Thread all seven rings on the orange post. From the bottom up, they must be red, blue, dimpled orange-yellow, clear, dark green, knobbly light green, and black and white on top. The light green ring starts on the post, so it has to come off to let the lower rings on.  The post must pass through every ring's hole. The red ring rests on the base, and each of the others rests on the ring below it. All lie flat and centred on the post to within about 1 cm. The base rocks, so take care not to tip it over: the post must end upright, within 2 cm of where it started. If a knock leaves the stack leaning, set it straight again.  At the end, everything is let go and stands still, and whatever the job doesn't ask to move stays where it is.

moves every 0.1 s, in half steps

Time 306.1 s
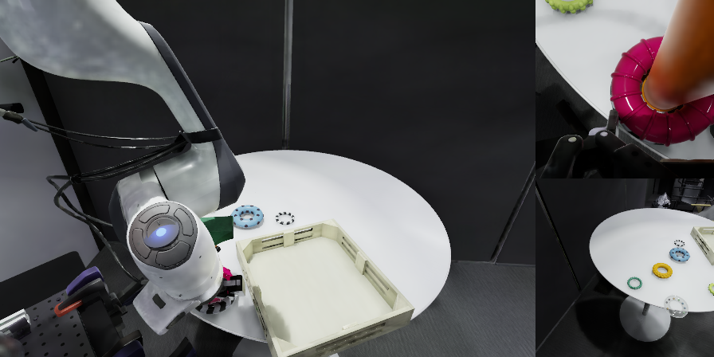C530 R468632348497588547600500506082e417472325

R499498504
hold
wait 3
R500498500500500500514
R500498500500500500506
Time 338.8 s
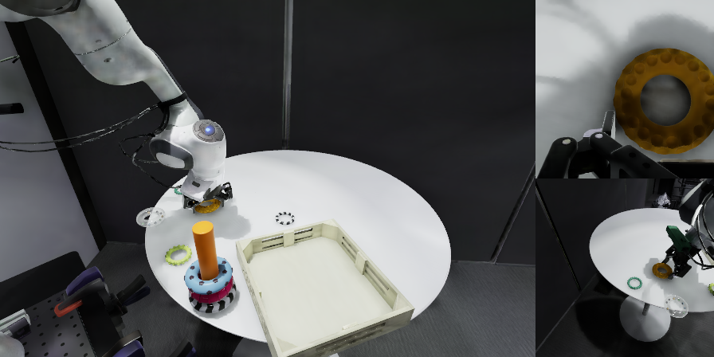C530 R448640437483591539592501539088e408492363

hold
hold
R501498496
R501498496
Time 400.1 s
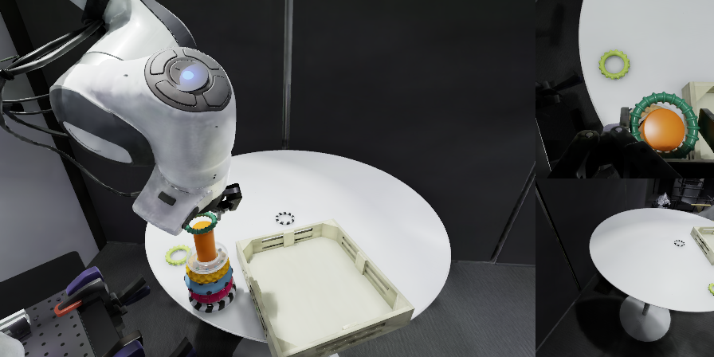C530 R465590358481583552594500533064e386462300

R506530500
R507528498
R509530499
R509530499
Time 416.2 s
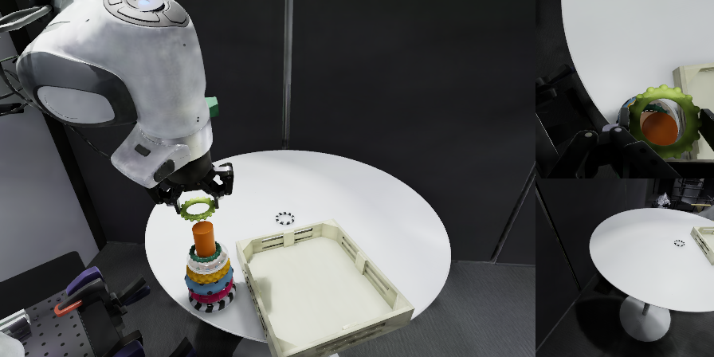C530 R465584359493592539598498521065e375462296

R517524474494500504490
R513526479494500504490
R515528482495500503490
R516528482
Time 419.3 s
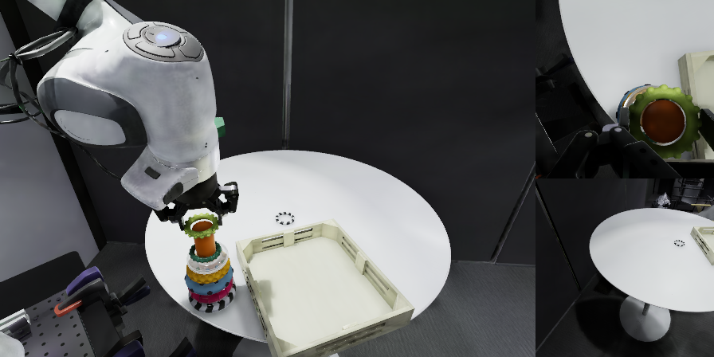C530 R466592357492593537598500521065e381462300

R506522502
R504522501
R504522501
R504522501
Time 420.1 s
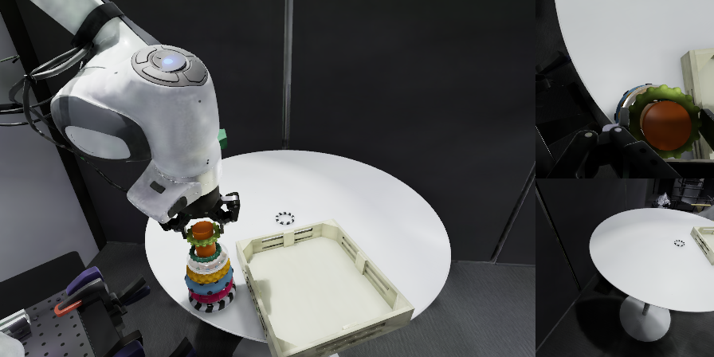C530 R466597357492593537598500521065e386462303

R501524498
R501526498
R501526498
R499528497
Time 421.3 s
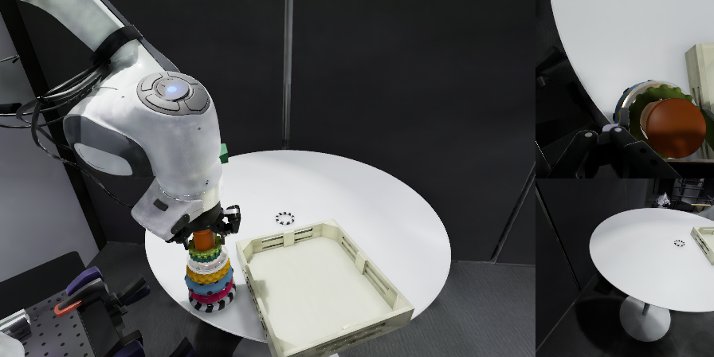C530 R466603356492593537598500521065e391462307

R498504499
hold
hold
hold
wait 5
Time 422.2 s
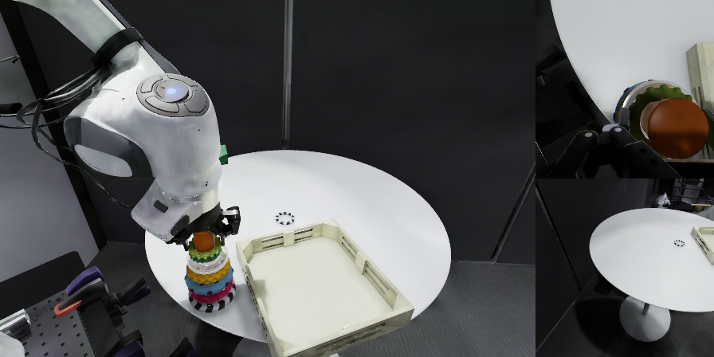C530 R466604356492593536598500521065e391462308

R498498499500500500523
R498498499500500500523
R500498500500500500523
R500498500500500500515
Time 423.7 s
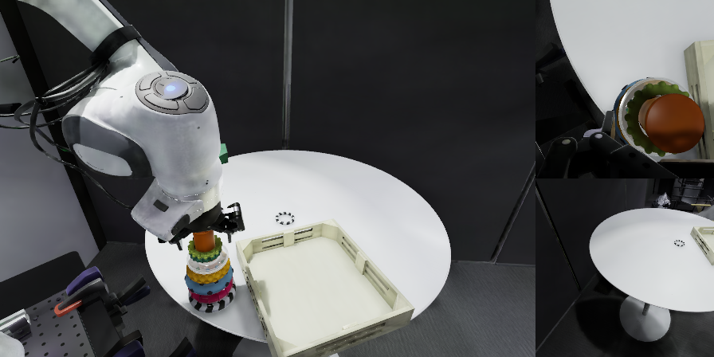C530 R467603355493593536598499522088e390462306

R514468420
R507474429
R492474478
R480476533
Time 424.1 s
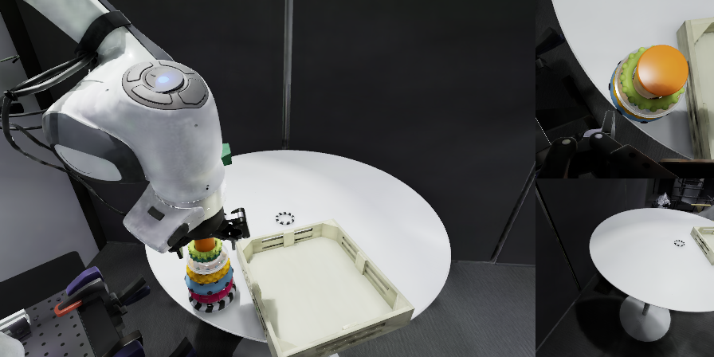C530 R470599347494593537598498521088e387462302

R474476565
R473480586496500505500
R475484595496502505500
R482486599497504503500
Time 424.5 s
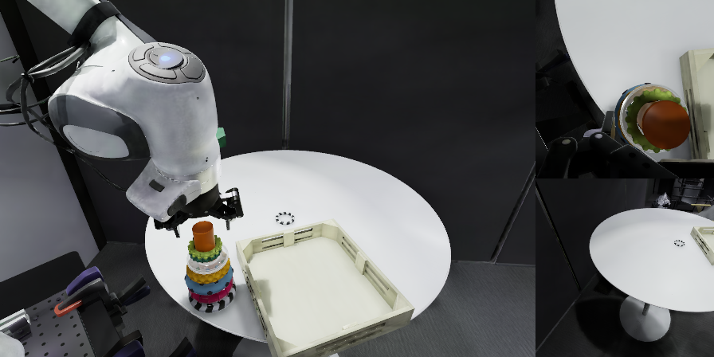C530 R466596357492593536597499522088e385461302

R492490573
R504498575499506502500
R514506578499506504500
R519514593497506503500
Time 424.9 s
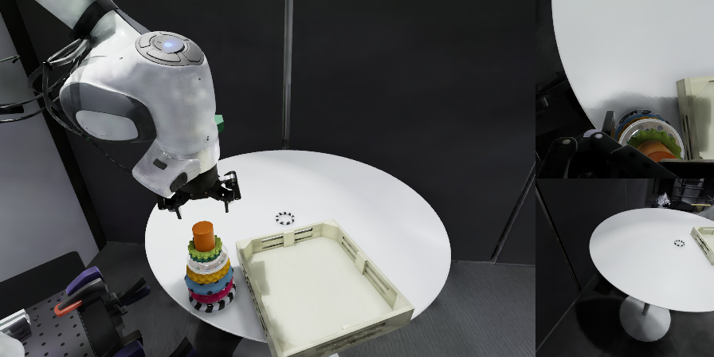C530 R465594369493593537598499522088e386462305

R535528598497506503500
R545540599495506503500
R554550596494506504500
R562560591494506504500
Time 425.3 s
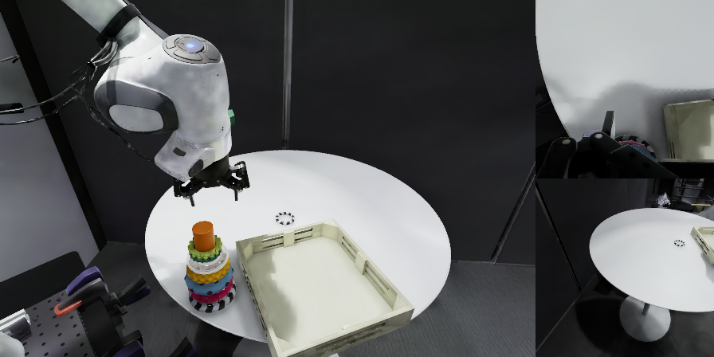C530 R469596382494593537598498521088e392463314

R568566588494504504500
R573568585496504505500
R556558565
R557558563
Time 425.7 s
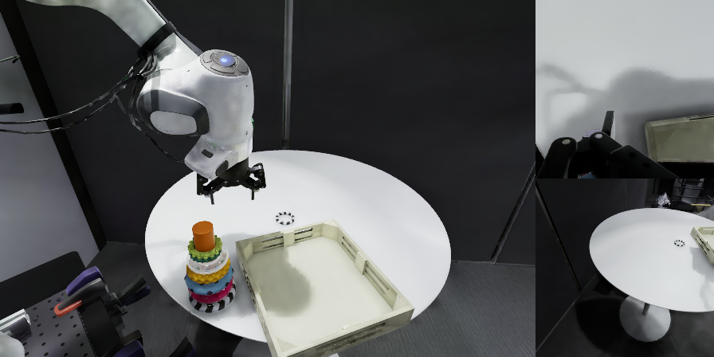C530 R477602391494593535598500519088e402467325

R557560563
R563564572499502502500
R550554559
R552560560
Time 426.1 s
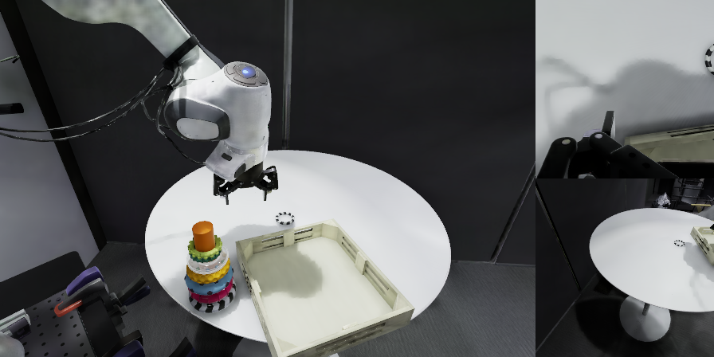C530 R484607398494594535598500518088e409472333

R557564561
R564570566
R551560555
R553566556499502504500
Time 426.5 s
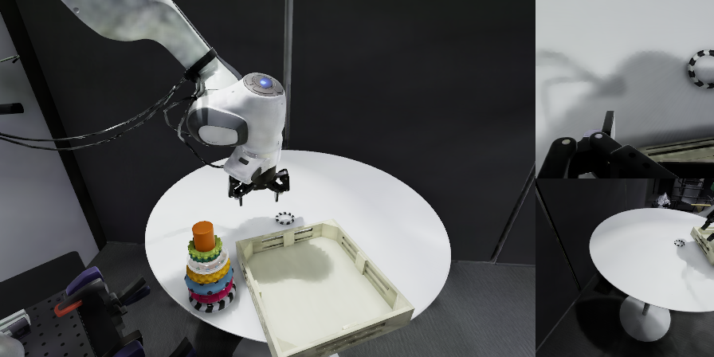C530 R492613404495594534598499518088e415478340

R554568558
R563572565
R547562554500504506500
R547566556500504506500
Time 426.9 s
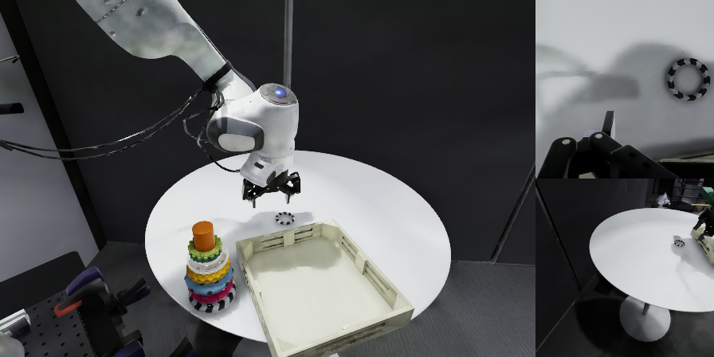C530 R500619411497594534598497518088e421485347

R549570556499504508500
R553572562499504508500
R540562549501502509500
R533568545499502508500
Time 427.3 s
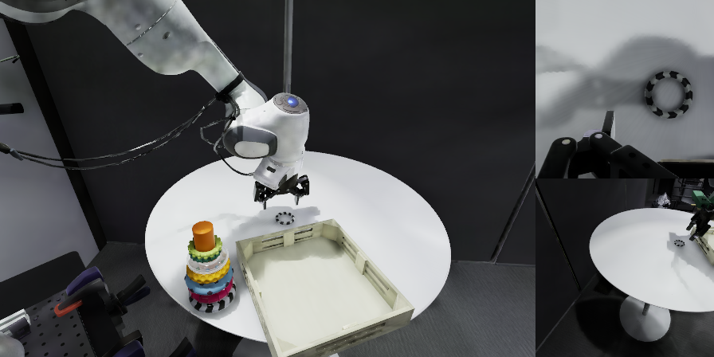C530 R506624417497594534598497517088e425492351

R527568539499502510500
R523566537501502511500
R515558530501502511500
R509556524501502509500
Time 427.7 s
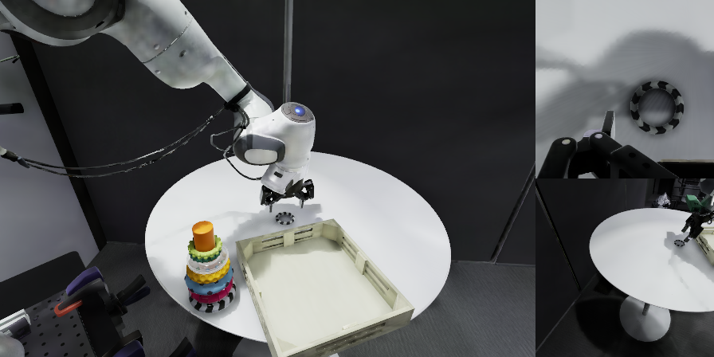C530 R510630422497594533598497517088e429499355

R502552520501502509500
R498550518501502509500
R496546518501502509500
R497544516501502509500
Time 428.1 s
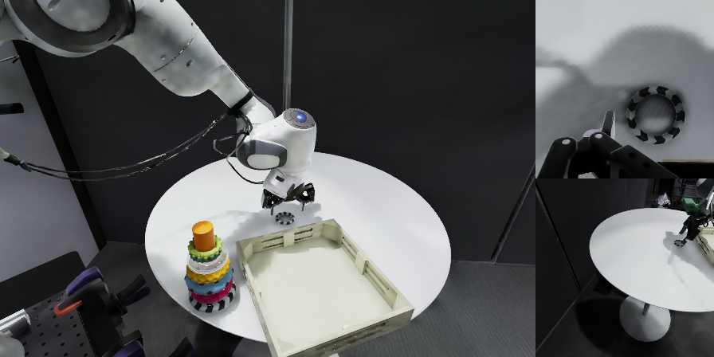C530 R511634423497594533598497518088e431503356

R497544514501502509500
R493538508501502509500
R487532502501504509500
R487528502501504509500
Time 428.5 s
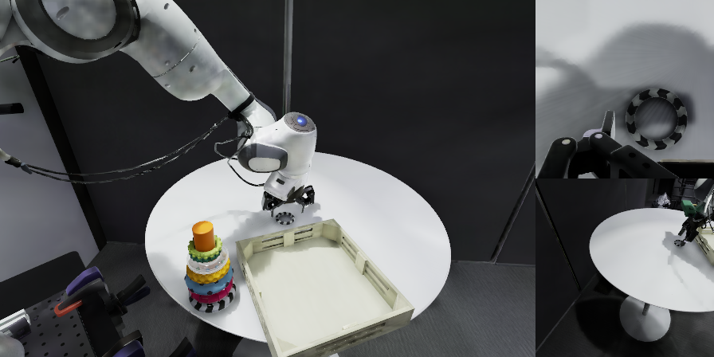C530 R511636424496594533598497518088e431505357

R489524503502504507500
R489524503502504507500
R489524503502504507500
R489524503502504507500
R489524501502504507500
R491522501502502507500
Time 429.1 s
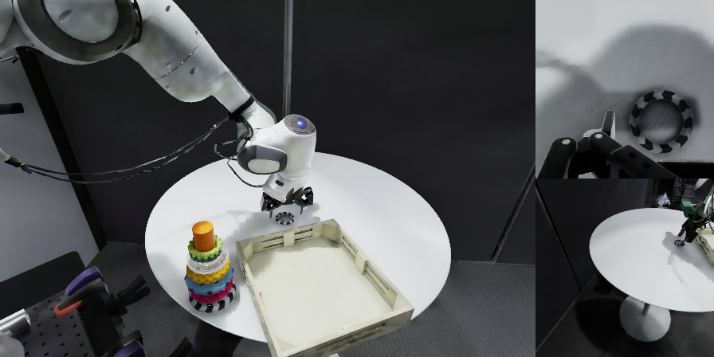C530 R510638424495594533599499517088e432505357

R496516501
R499506502
R503500505
R503496505
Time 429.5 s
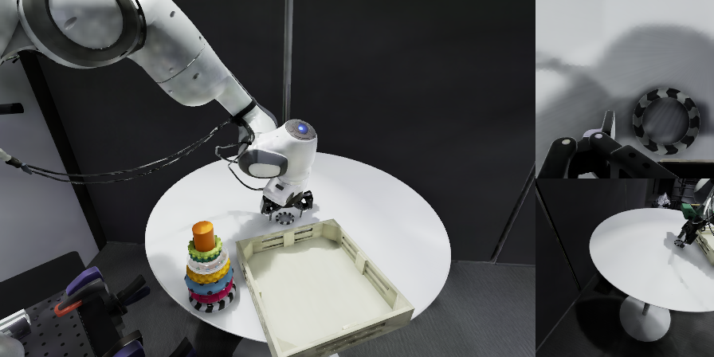C530 R510639424494594534599500516088e433506357

R501496504
hold
hold
hold
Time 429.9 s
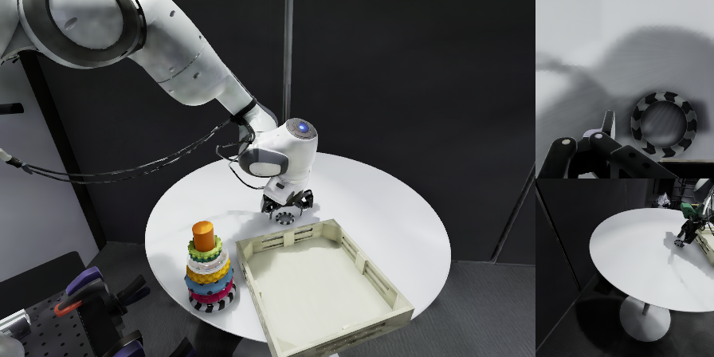C530 R510639424494594534599500517088e433506357

hold
hold
hold
hold
R501500498498500499460
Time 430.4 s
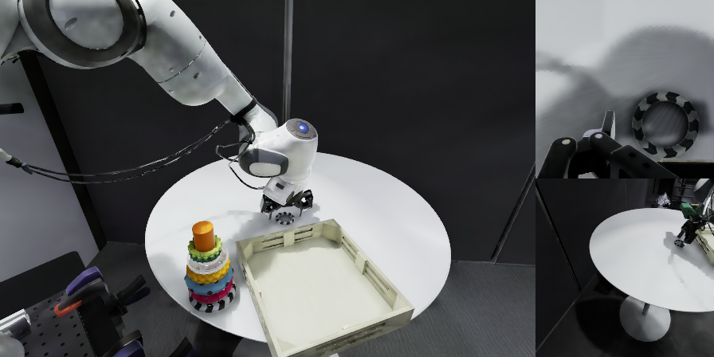C530 R510639424493594534599501517087e433506357

R501500498498500499460
R501500498498500499460
R501500498498500499467
R501500498498500499477
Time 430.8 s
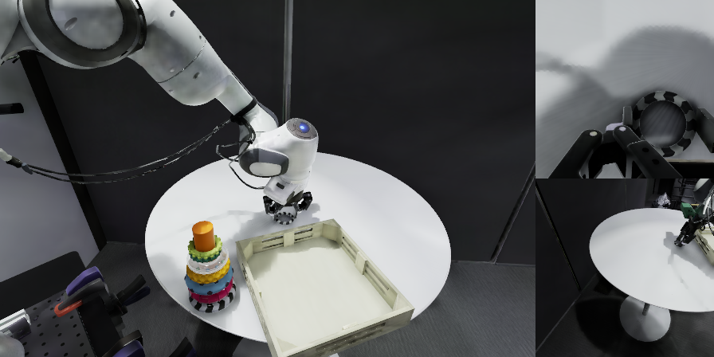C530 R510639424493594534599501516060e433506357

R499502497498500499483
R498502499498500499483
R498500499498500499483
hold
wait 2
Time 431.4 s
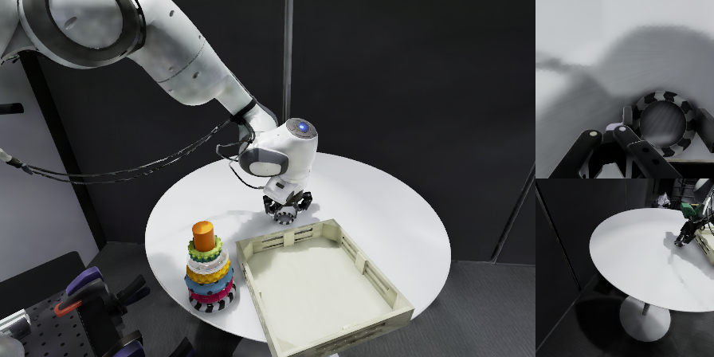C530 R510639424494594534599501516060e433506357

hold
hold
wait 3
R499474497
R497448497
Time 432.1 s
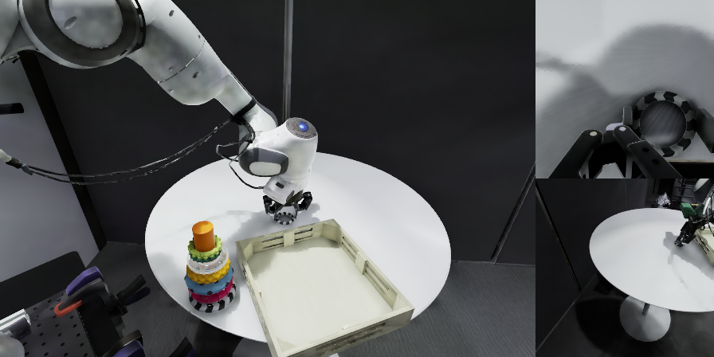C530 R510639424494594533599501516060e432505357

R480416472
R461390447
R437380418
R419376395
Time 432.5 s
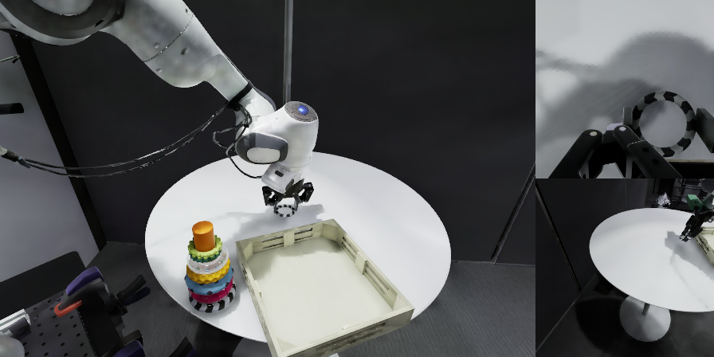C530 R509627419495594533599500515060e428497353

R426408414
R419410409
R414412406
R408404396503494499490
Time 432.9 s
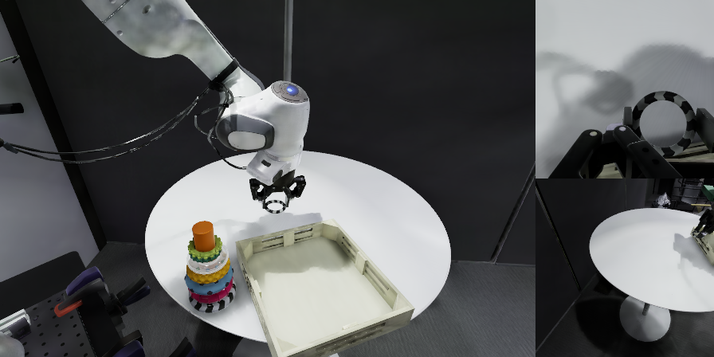C530 R501616407494594532599502514060e421483344

R407394389503494499490
R423414415503494499490
R421412414503494499490
R419412414503494497490
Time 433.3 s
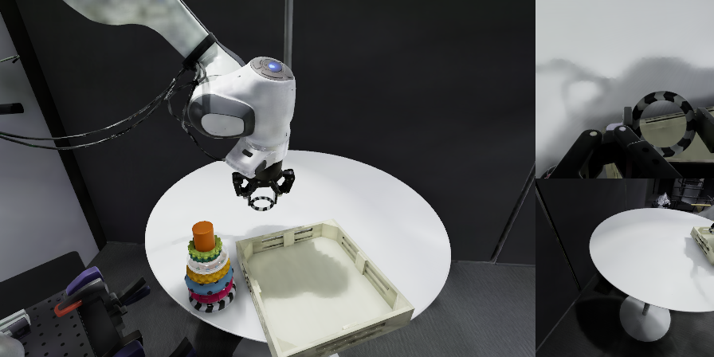C530 R494605395494594532599502514060e412473334

R413404401503494497490
R408394396
R411400401
R416410411
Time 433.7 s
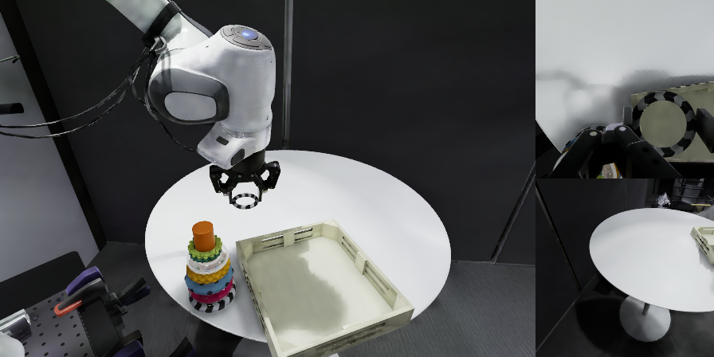C530 R483592380493595531599501516060e399465319

R422424417
R442446440
R445460437
R446470434
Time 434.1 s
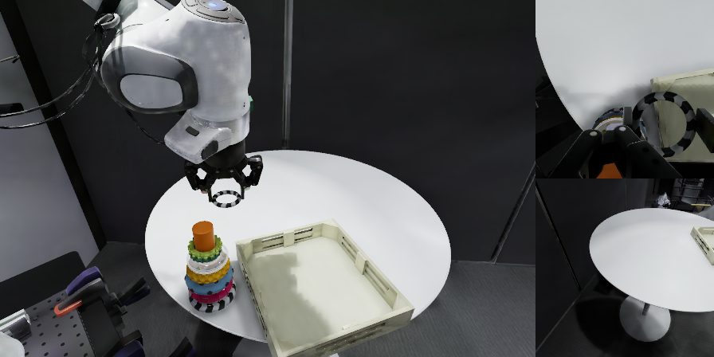C530 R475586370493594532599502517060e389462306

R446476427
R455478439
R461484447
R467490455
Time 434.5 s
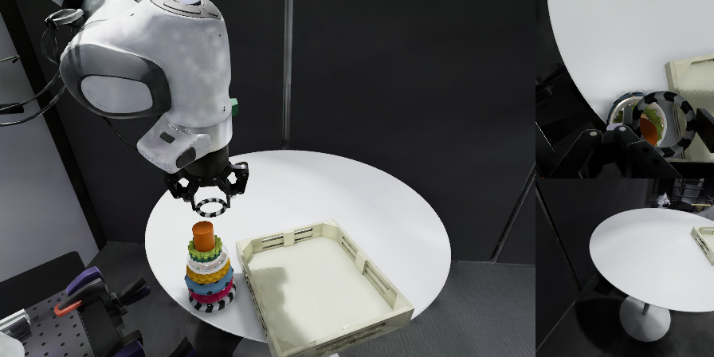C530 R470585362493594532599502516060e382462300

R469496460
R477498467
R484502478
R492506485
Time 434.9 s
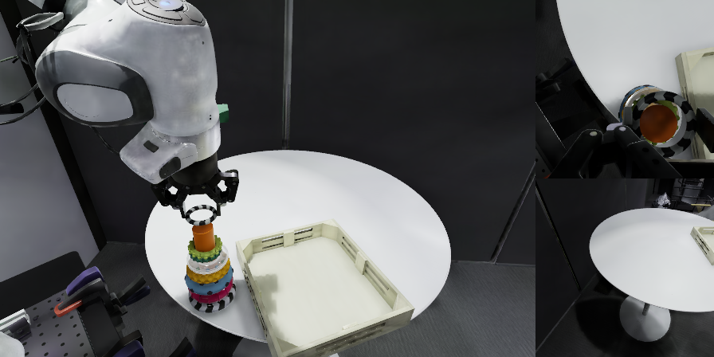C530 R466586358492594532599503515060e379462297

R499508489502498494490
R505512491503498492490
R508514494503498492490
R510512495503498492490
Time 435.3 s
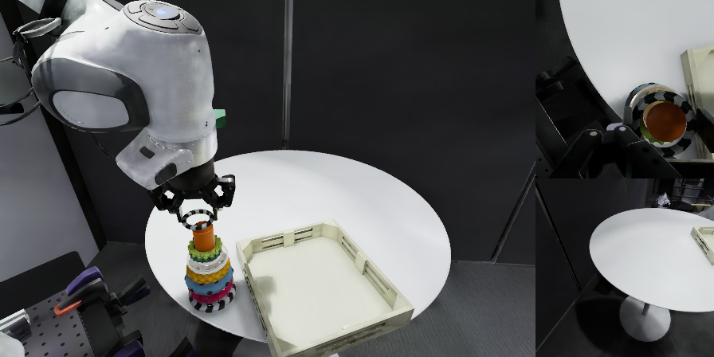C530 R465588357491594532599504515060e379462297

R511510497504498493490
R510508501504498493490
R512506502505498491490
R511504504505498491490
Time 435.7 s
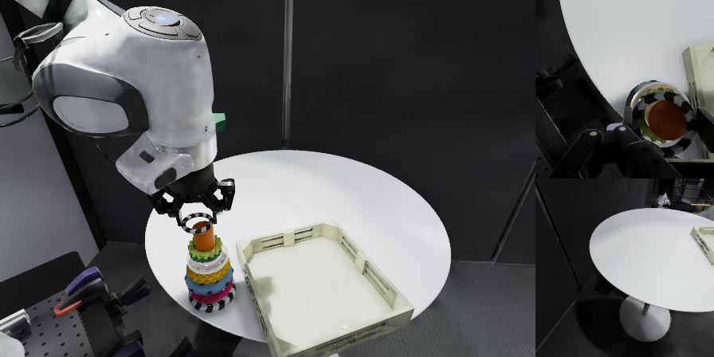C530 R464589356491594532599504515060e379462297

R511500506505498491490
R511500506504498493490
R511498506504498493490
R509500505504498495490
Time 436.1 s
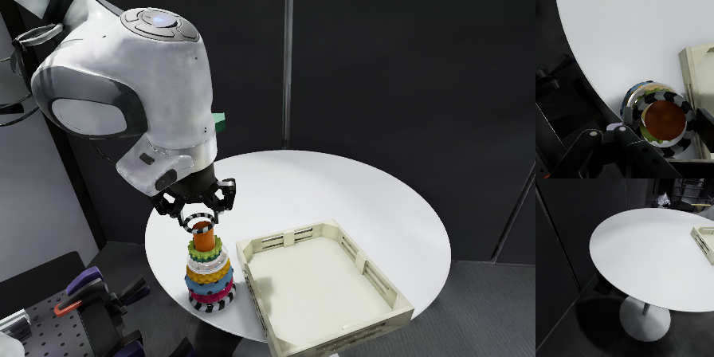C530 R465589356493594532599502515060e379462297

R505500504
hold
hold
hold
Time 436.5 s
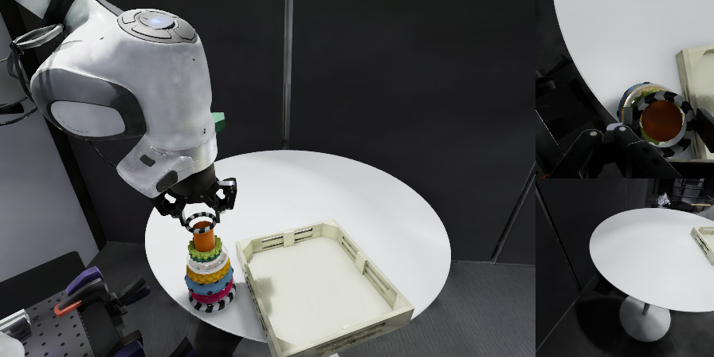C530 R466589357494594534599501516060e379462297

hold
R501502503
R501504503
R503510503
R504514501
R504518501
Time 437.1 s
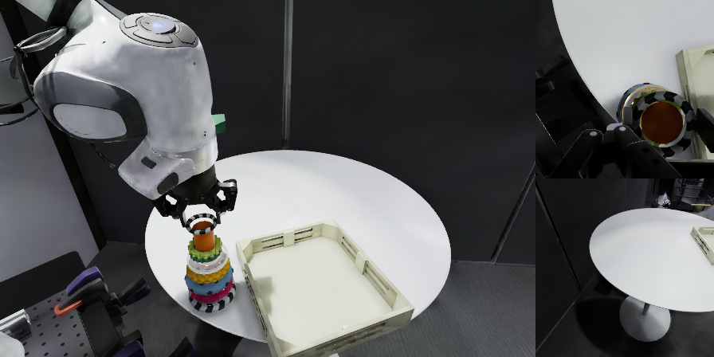C530 R466591357494594534599501516060e380462298

R503520503
R501520503
R501520503
R501520503
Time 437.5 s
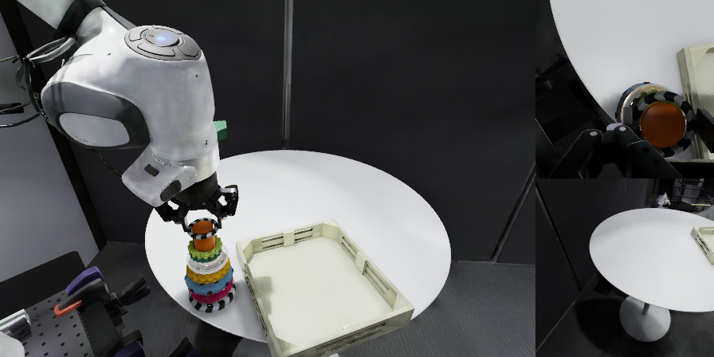C530 R466594357494594533599501516060e383462300

R501520503
R499520502
R500520500
R500518500
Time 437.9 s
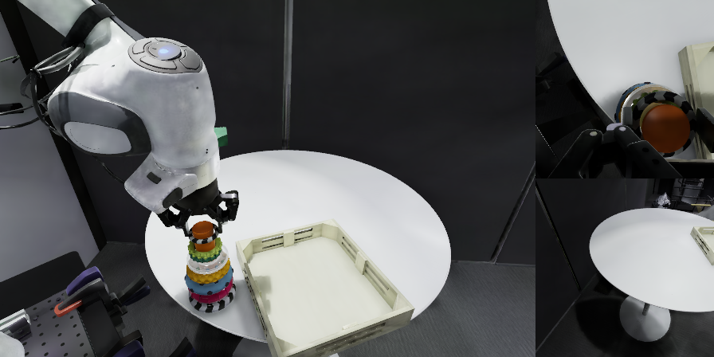C530 R466596357494594533599501516060e385462302

R500518500
R499518497
R497518497
R497518495
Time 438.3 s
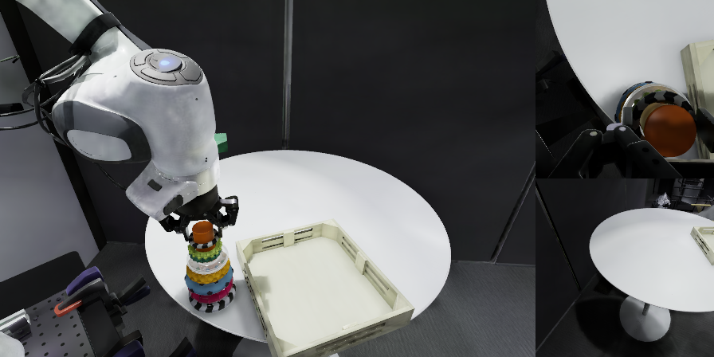C530 R466599357494594533599501516060e387462304

R499512497
R501506498
hold
hold
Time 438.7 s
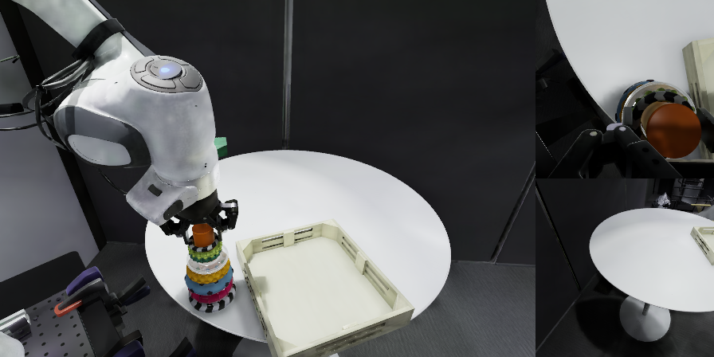C530 R466601357494594533599501516060e388462305

hold
R500498500503500499529
R500498500501500498529
R500498500500500500529
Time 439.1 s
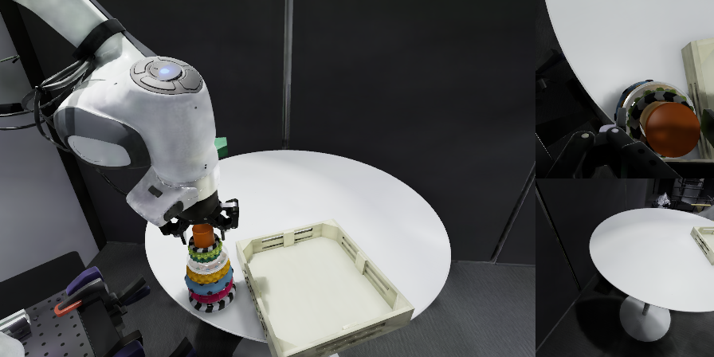C530 R466601357494594533599500516073e388462304

R497498501500500500519
R497498501500500500510
hold
hold
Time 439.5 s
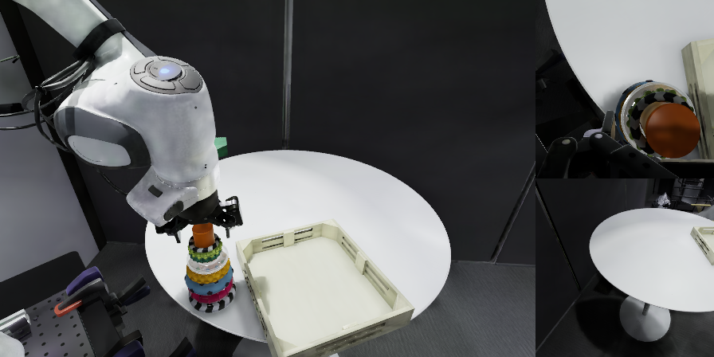C530 R466601357494594533599500516088e388462304

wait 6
R501488485
R503476472
R508472444
R511470417
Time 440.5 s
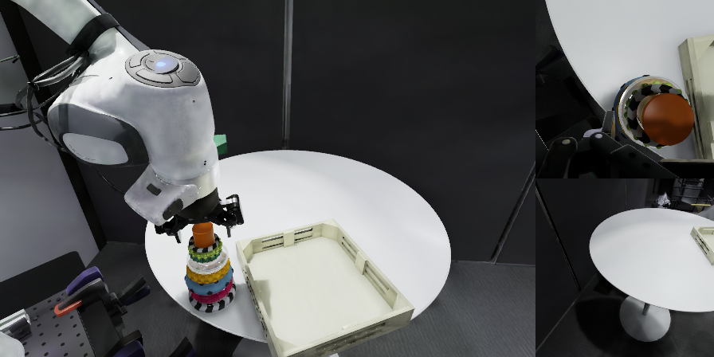C530 R467598354495594533599499517088e386462302

R506476424
R505458415
R505442409
R505432415
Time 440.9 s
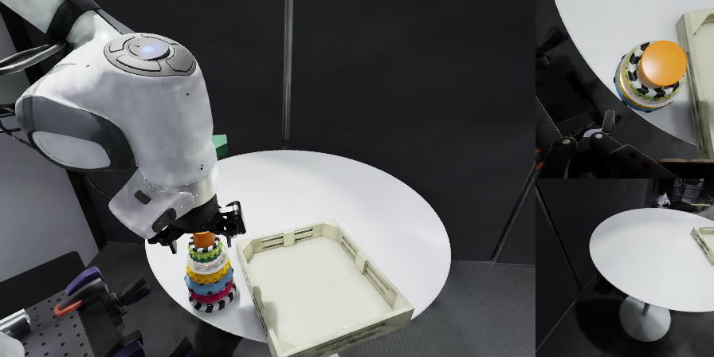C530 R469594342495594533599499516088e380462296

R508426427
R505444453
R501466471
R499486483
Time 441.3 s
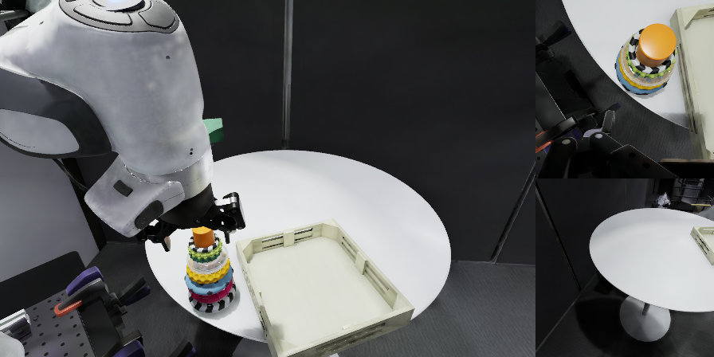C530 R470586337496594535599498517088e373463292

R499498485496500505500
R501500484496500505500
R501502484496500505500
R503500486496502505500
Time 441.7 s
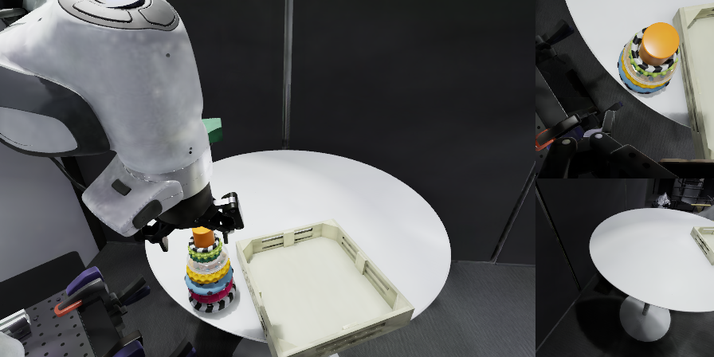C530 R469585336495594535599499517088e372463292

R506500489
R506500494
R505502497
R503502499
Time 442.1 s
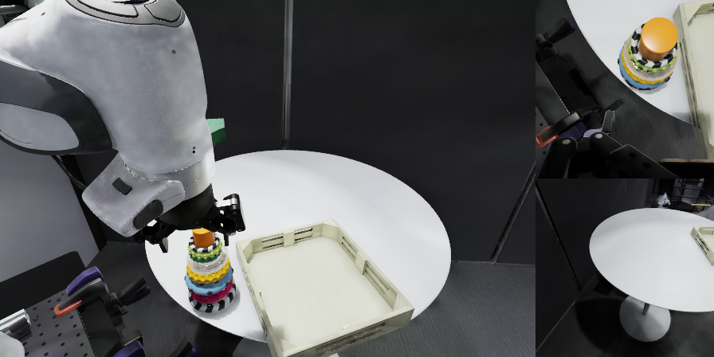C530 R469585335494594534599500516088e372463292

hold
hold
hold
hold
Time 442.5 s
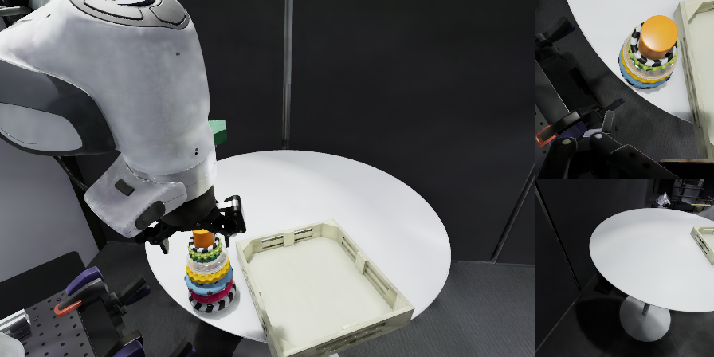C530 R470586334494594533599501516088e373463292

hold
hold
hold
hold
